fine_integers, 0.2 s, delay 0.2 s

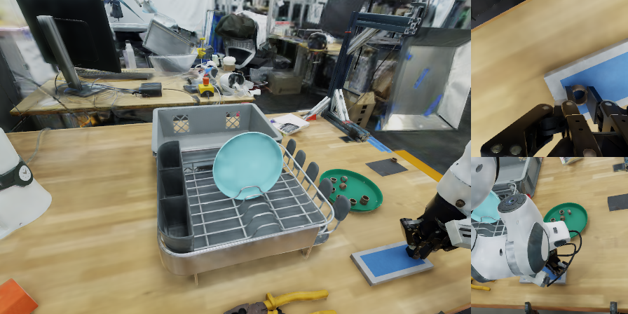R 320 56 31, 0 -1 -100, 38 93 -1, 19. Camera 125 539 480, 79 -20 -58, -21 -98 5
32035,5567,3119,6076,30811,-108,1877

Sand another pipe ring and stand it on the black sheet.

34498,4013,6882,7274,30531,-114,0
